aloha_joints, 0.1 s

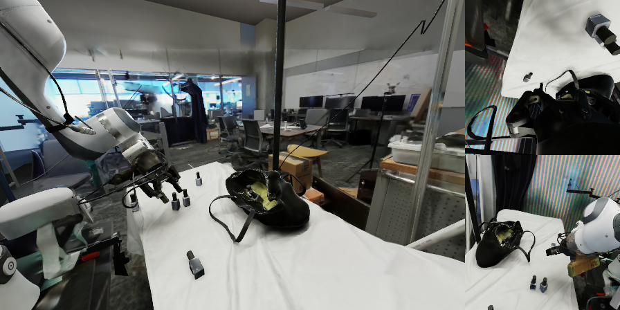R joints 41 -5 -17 -155 -67 136 136, 408 64 135, 36 -52 -77, 83 56 1, 65. Camera 319 -472 435, 51 81 -30, 84 -54 -4
[0.720, -0.092, -0.299, -2.710, -1.177, 2.365, 2.365, 0.76]

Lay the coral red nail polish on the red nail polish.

[0.793, -0.054, -0.220, -2.682, -1.147, 2.443, 2.273, 0.76]
